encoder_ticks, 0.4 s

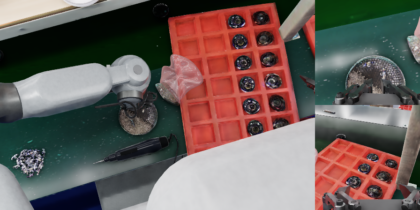R joints 82 -74 -85 115 3 -30 -79, 287 -465 194, 74 28 -61, 35 -94 0, 89. L joints -21 -70 89 -97 -156 18 -61, 350 13 42, 0 0 -100, -20 -98 0, 18. Camera 104 25 1084, 22 -7 -97, -29 -96 0
2985,1211,1077,3359,2083,1711,1155,89,1813,1253,3058,943,268,2252,1353,18

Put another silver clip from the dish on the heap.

2985,1211,1077,3359,2083,1711,1155,89,1857,1253,3008,964,284,2268,1320,17
